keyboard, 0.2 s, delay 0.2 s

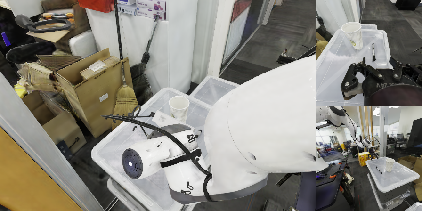R 70 623 425, 44 66 62, 82 0 -58, 88. Camera 738, -3 70 71, 100 5 0

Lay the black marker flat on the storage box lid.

-
